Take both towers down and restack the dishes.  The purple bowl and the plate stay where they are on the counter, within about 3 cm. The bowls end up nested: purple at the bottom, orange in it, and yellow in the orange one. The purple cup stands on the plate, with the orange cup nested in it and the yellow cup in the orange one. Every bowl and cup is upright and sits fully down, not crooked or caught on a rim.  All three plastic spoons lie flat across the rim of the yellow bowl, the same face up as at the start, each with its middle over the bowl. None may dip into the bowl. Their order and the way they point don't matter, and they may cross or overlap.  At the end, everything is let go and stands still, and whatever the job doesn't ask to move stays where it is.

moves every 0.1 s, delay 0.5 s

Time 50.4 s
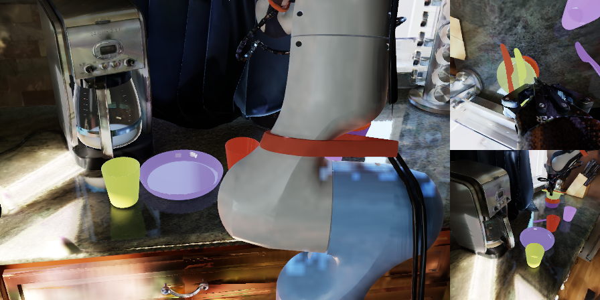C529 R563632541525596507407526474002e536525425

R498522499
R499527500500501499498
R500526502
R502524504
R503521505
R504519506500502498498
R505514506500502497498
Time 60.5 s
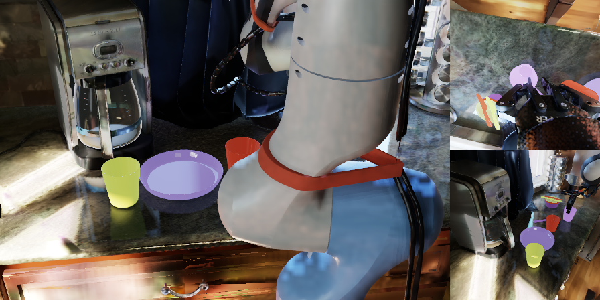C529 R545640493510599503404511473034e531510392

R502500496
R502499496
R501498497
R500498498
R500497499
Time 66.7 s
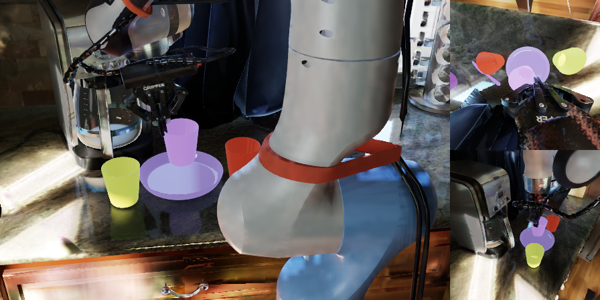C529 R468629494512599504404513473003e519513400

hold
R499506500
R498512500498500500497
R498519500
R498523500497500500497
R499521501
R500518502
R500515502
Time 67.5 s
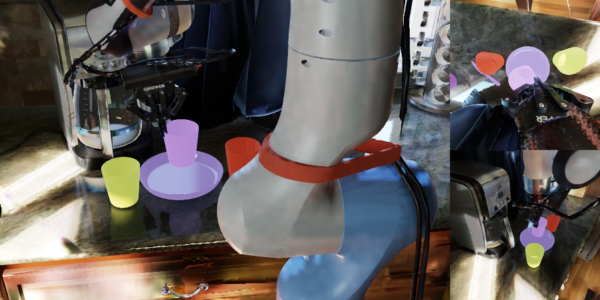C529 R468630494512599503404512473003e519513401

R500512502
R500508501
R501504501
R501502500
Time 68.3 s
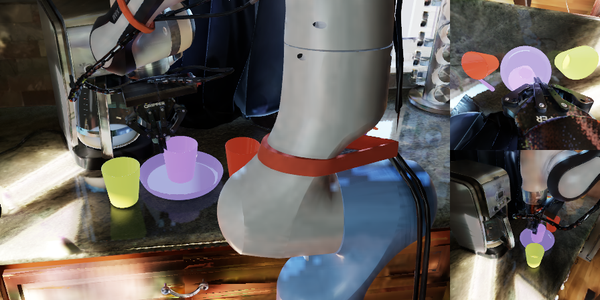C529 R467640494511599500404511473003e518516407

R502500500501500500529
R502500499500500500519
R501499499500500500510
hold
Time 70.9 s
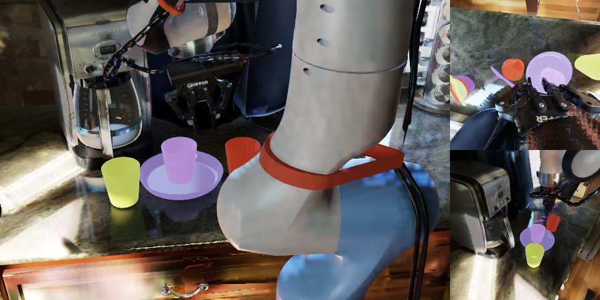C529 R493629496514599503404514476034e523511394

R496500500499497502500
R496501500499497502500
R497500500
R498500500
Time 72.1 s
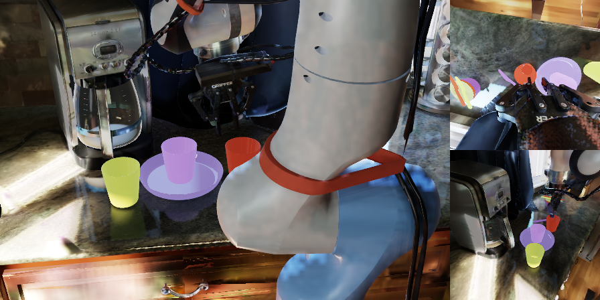C529 R502628494512599503404513473034e525510389

R500521501
R500526501
R501526501
R501523502
R501520503
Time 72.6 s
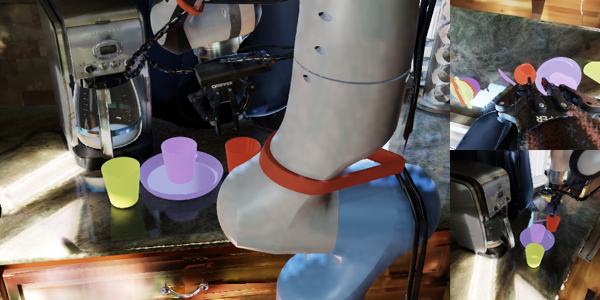C529 R502629494512599503404513473034e525510390

R501517503
R502516503
R502517503
R502513503
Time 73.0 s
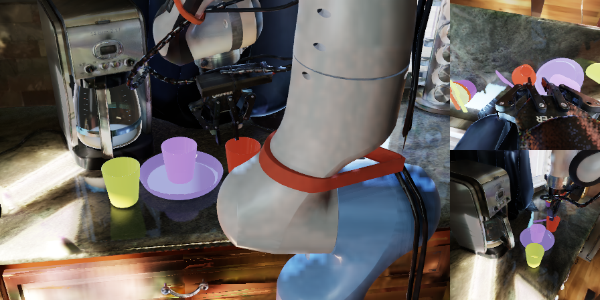C529 R501634494511599503404511473034e525511392

R502510503
R502507503501502498500
R502506503501502498500
R502505503501502498500
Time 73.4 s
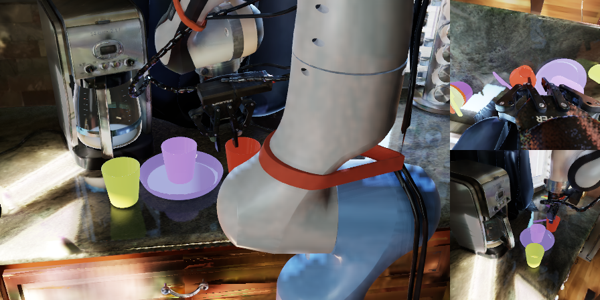C529 R501638494510599503404510472034e525511394

R502505502
R501504502
R500502501
hold
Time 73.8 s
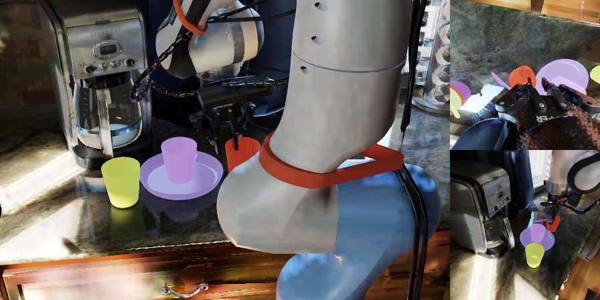C529 R501640494510599503405510472034e525511396

hold
hold
hold
hold
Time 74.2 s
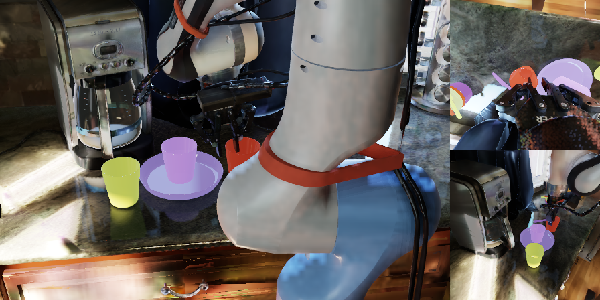C529 R502641494512599503404512473034e525512397

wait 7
R500500500499500500466
R500500500499500500466
R500500499499500500468
R500500499499500500479
R500500499499500499489
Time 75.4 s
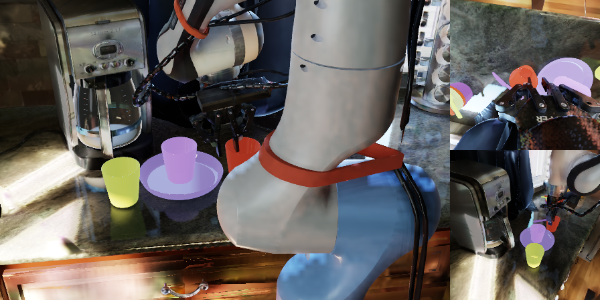C529 R502641495512599503404512474034e525512397

hold
hold
hold
hold
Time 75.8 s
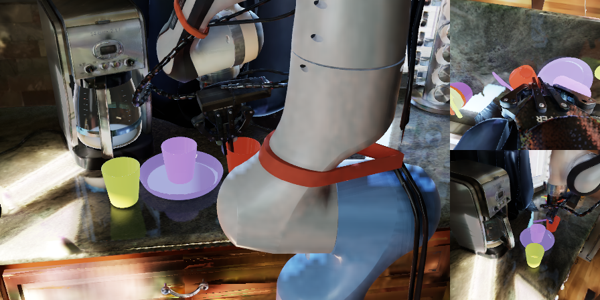C529 R502641495512599504404512474007e525512397

hold
hold
hold
R500489500
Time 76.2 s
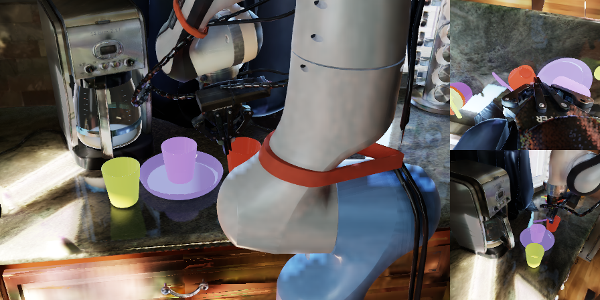C529 R501641494512599503404512474003e525512397

R500477500
R500458500
R499443498
R495439496
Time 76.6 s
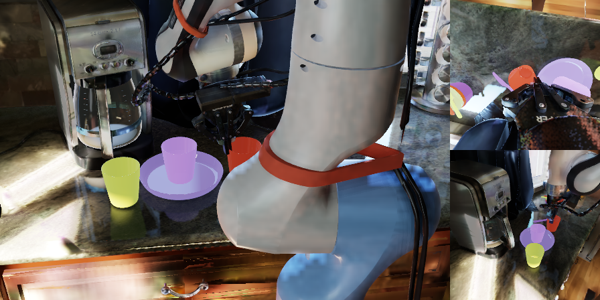C529 R502641494512599503404513474003e525512397

R490442494501499503497
R483451492500498503497
R477460492500497504497
R469470492499497504497
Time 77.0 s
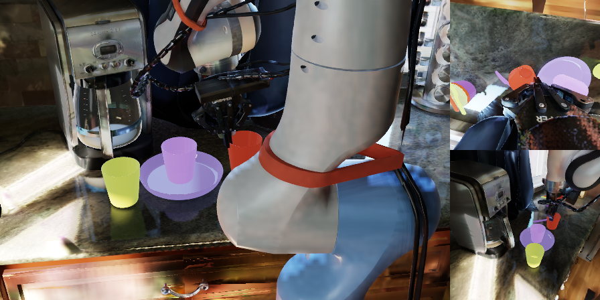C529 R502635496514599502404514474003e525511395

R463478493499497503497
R453486493499498503497
R444492494499499503497
R435498494499500503497
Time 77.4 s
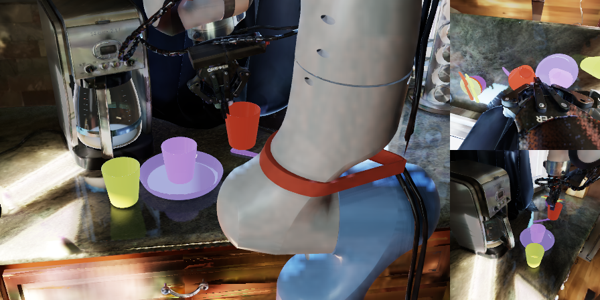C529 R500619496515599503404515476003e525510388

R430503496498500503497
R443510498498501503497
R459514500498501502497
R479513502
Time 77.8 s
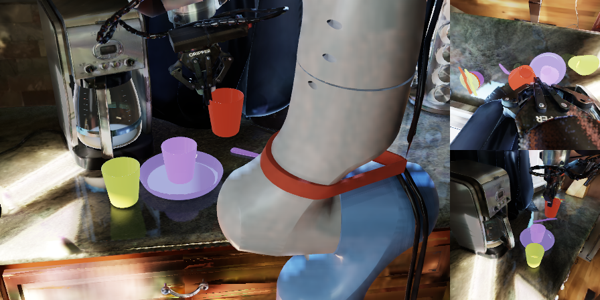C529 R490612495514599505405515474003e524510386

R491508504
R496503504
R497500503
R498499502
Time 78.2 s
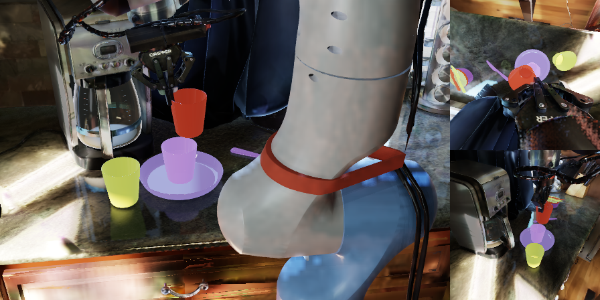C529 R471612493513599505405514474003e521511390

R498500501
hold
hold
hold
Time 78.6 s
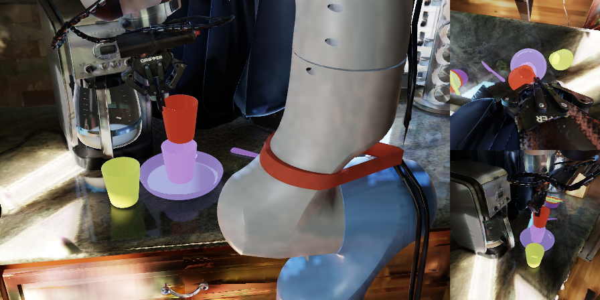C529 R468615493513599503404513474003e520512394

hold
hold
R499509502
R498517503
R497529503
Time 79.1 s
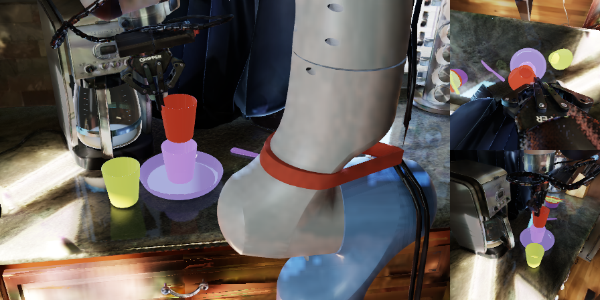C529 R468614493512599503404513474003e520512394

R498539502
R500543500
R501543499
R501535498
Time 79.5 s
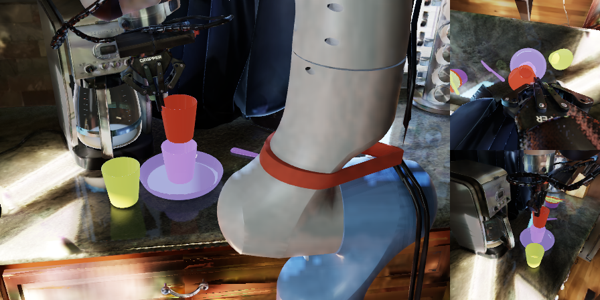C529 R468615494512599503404513474003e520512395

R502527498
R502520499
R502516499
R503511499
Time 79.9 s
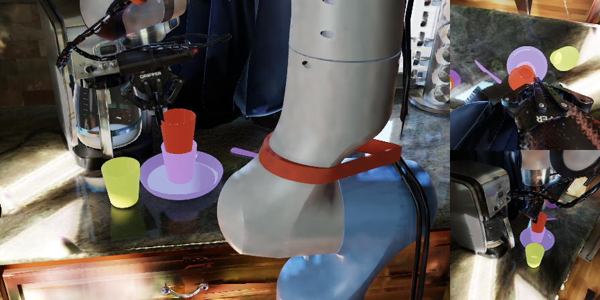C529 R467625495512599502404512474003e519513400

R503507498
R503504498
R503502498
R503502498
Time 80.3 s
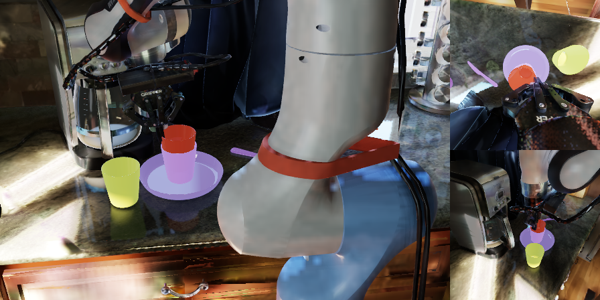C529 R466634495512599502404512474003e519515404

R503502498
R503501498
R503500498
R503500498
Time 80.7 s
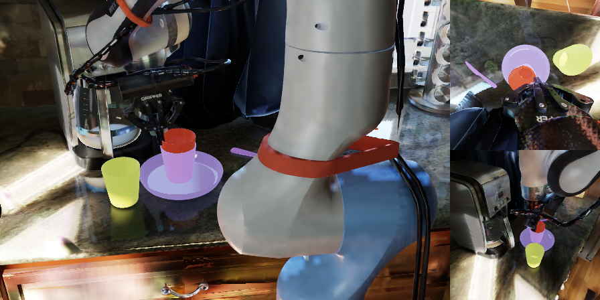C529 R466635495512599502404512474003e518515405

R503500498
R503500498
R502500498
hold
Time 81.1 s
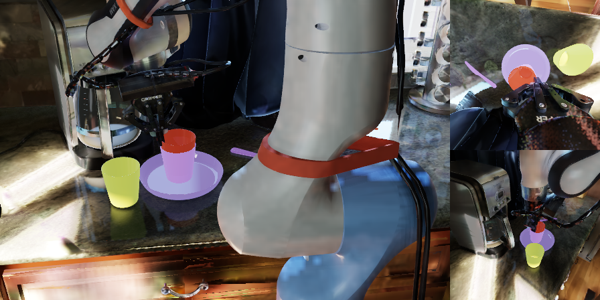C529 R466636495512599503404512474003e518515405

hold
R499500499499499500531
R499500500499500500531
R499500500499500500529
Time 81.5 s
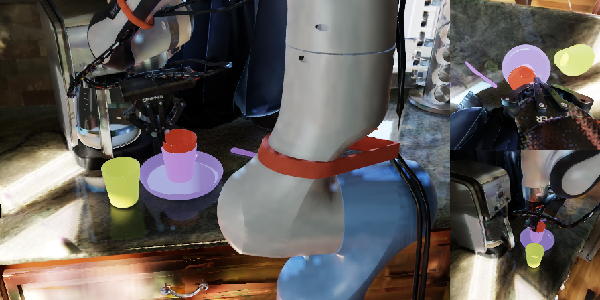C529 R467636495512599504404512474003e519515404

R499499501500500500519
R498498501500500500510
R498498501
R499498501
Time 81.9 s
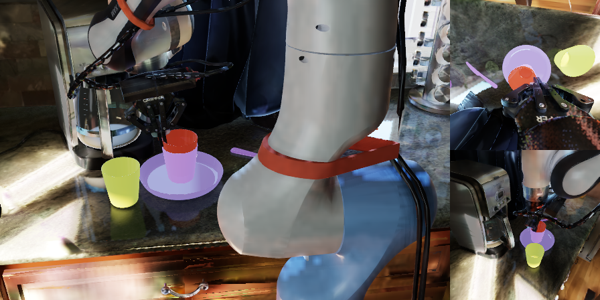C529 R467636494512599503404513474009e519515404

R499498501
R499498501
R499498501
R499498501
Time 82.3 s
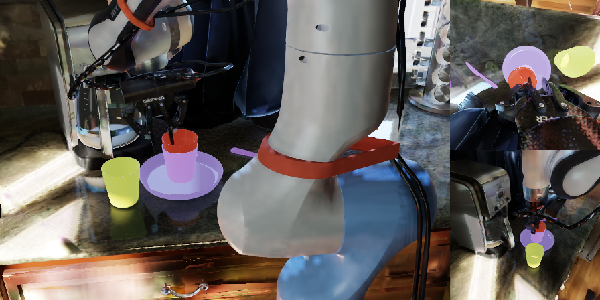C529 R467636494512599503404513474034e519515404

R500499501
R500486500
R500473500
R500454498
R498439496
R493438490
R488443486498498501500
R480456479497497502500
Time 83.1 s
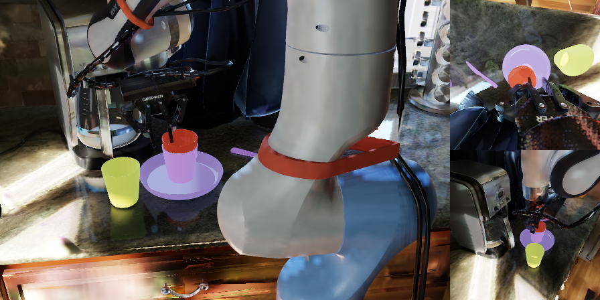C529 R467635495512599504404513474034e519514403

R473468475497497502500
R464482469497497502500
R457491464497498501500
R453502461497499501500
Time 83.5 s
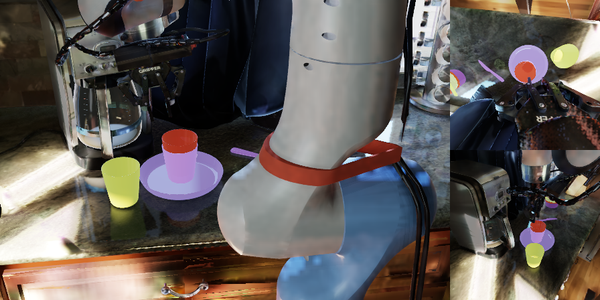C529 R467618495514599505404514477034e519512397

R452510460
R458520465497500501500
R465530471497501501500
R476544480497501501500
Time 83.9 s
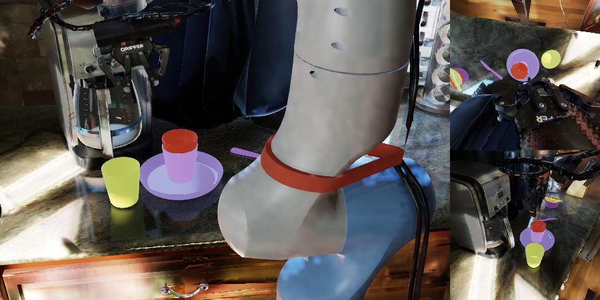C529 R459607489513599505404514475034e519511391

R484555489
R491558497
R495556501
R496539502
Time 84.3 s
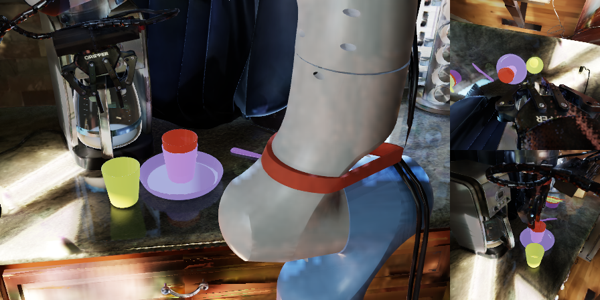C529 R445608477513599505405514473034e517511390

R496524501
R496511501
R497506501
R497505501
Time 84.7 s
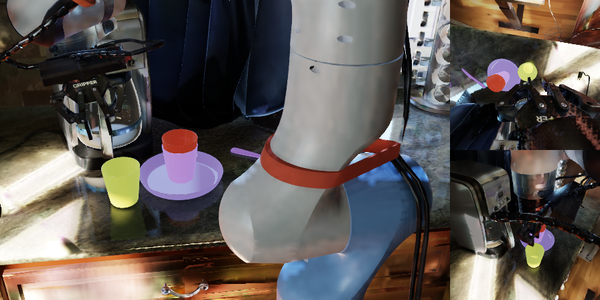C529 R441621473513599503404513474034e515512394

R497505501
R498505500
R499505500
R500504500
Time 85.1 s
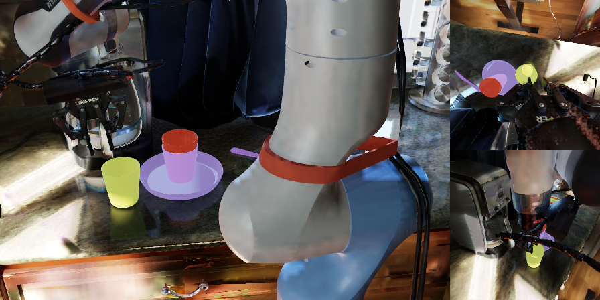C529 R440627473513599502404513474034e514514398

R500502501
hold
hold
hold
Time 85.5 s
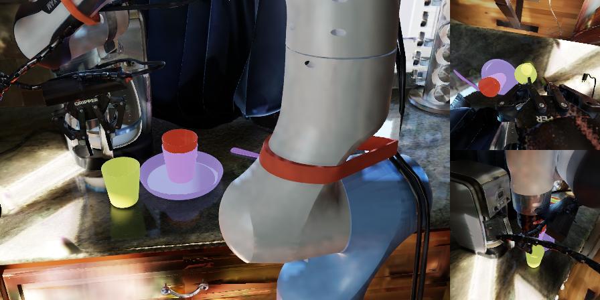C529 R440628473512599503404513474034e514514398

hold
hold
hold
R500506500
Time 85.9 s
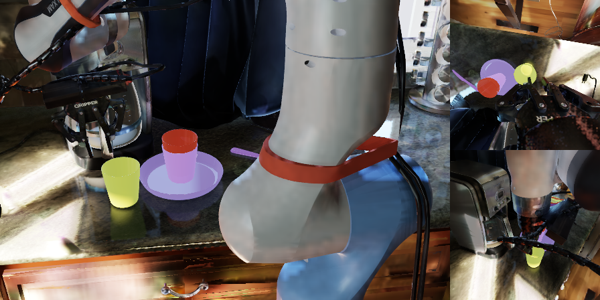C529 R440629473512599503404512474034e514514398

R500513500
R500520500
R501525499
R501523499
R501519499
R501515499
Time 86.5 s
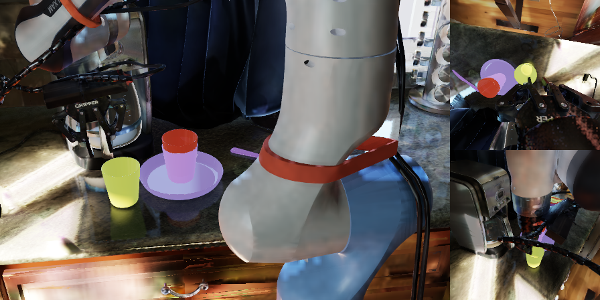C529 R440629473512599503404512474034e514514399

R502513500
R502512500
R503512500
R503509500
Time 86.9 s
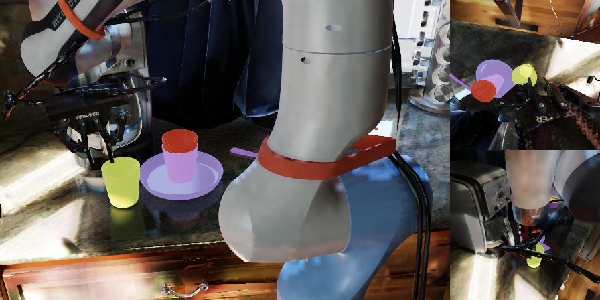C529 R439635473512599503404512473034e513515402

R503506500
R503503500
R503501500
R503500500
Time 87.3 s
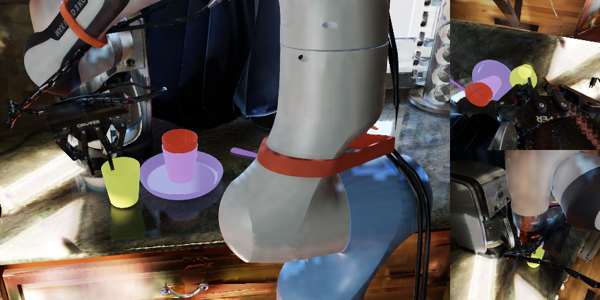C529 R439639473512599503404512473034e512516404

R502500500
hold
hold
R500499499
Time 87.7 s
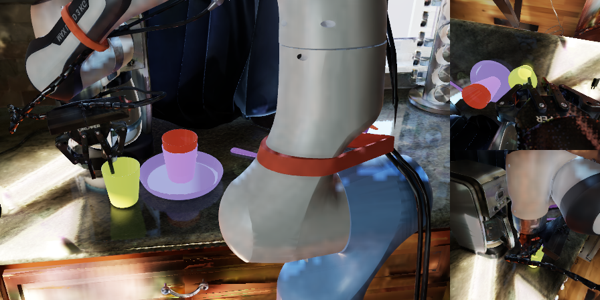C529 R439641473512599503404512473034e512516405

R500498499
hold
hold
R501498500
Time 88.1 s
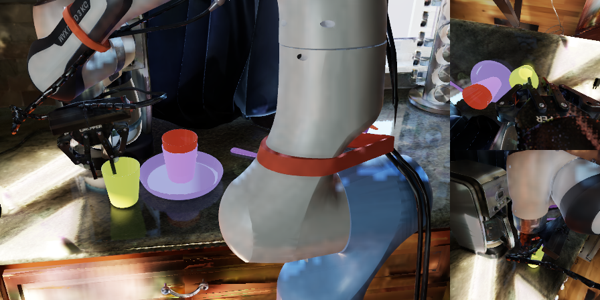C529 R440641473512599503404512474034e512516405

hold
hold
hold
hold
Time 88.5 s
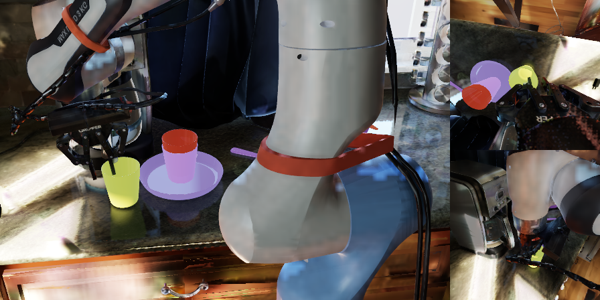C529 R440641473512599503404512474034e512516405

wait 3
R500500499500500500466
R500500500500500500466
R500500500500500500468
R500500500500500500479
R500500500500500500490
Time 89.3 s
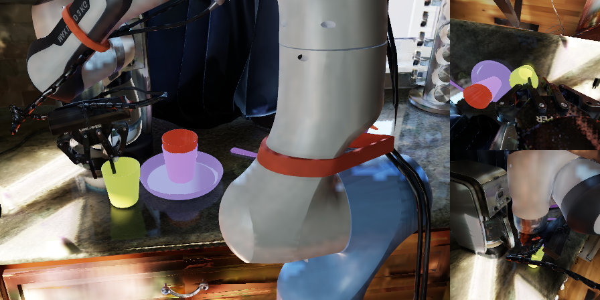C529 R440641473512599503404512474034e512516405

hold
hold
hold
hold
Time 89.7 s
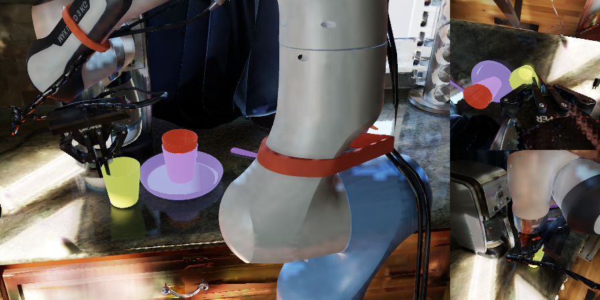C529 R440641473512599503404512474007e512516405

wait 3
R500489500
R500477500
R500455500
R500436498
R500428497
R500429497497498500497
R504439499496498500497
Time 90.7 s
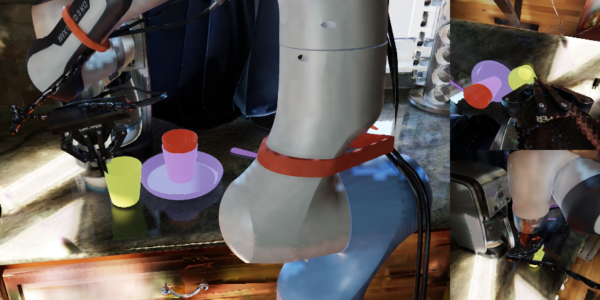C529 R440640473512599504404512474003e512516404

R508449502496497500497
R514460509495497501497
R519468514495497501497
R526477520495497501497
